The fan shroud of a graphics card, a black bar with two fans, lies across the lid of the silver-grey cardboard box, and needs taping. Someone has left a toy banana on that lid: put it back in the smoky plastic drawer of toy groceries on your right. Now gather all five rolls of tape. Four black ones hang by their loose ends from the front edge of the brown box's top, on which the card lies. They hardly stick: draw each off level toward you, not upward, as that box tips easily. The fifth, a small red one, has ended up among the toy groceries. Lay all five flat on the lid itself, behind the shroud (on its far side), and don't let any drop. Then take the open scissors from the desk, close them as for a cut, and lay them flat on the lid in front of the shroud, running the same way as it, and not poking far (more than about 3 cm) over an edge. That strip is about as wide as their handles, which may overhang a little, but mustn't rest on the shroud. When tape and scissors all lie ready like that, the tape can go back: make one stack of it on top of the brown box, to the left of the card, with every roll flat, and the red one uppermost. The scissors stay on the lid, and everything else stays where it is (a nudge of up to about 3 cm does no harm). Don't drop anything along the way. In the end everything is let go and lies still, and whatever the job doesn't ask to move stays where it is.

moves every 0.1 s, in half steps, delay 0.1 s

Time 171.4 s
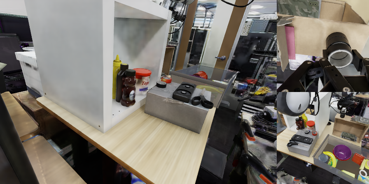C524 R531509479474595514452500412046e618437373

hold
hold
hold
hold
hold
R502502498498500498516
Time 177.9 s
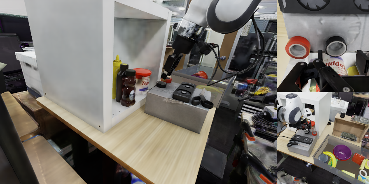C524 R538543387474595515452501412062e638417330

R485540509
R485532509
R483528509
R483526509
R483520509
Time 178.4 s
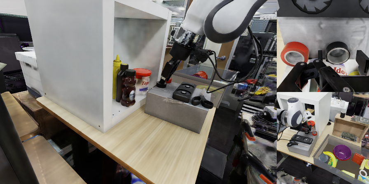C524 R537549388474595515453501412062e634418334

R483520509
R483520509
R483516509
R486514507
R486510507
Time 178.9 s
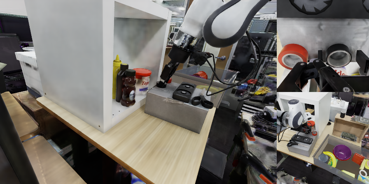C524 R537552388474595515452501412062e632419336

R488506507
R488506507
R488506507
R490506507
R492506504
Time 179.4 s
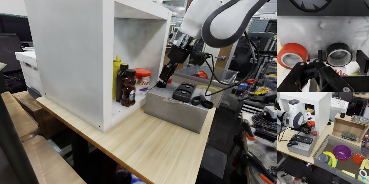C524 R536552388474595515452501412062e631419337

R496504502
hold
hold
hold
R504498498
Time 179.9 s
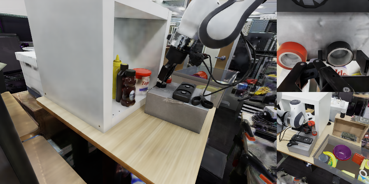C524 R535553389474595514452500412062e630420339

R504498500
R504498500
R504498500
R504498500
R504498500
R504498500500500500460
R504498500500500500460
R504498500500500500460
R504498500500500500460
R504498500500500500460
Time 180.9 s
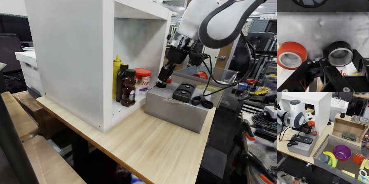C524 R535553389474595514452500412046e630420339

R504498500500500500460
R504498498500500500460
R504500498
R504500498
hold
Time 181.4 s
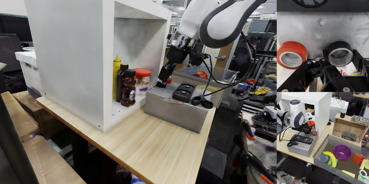C524 R535553389474595514452500412046e630419339

hold
R512454493
R525408487
R543380512
R558368535
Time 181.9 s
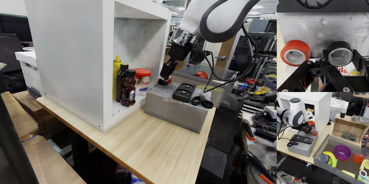C524 R537548390474596513452499412046e634419335

R563392558
R560424568
R552452571
R535476554
R531478558
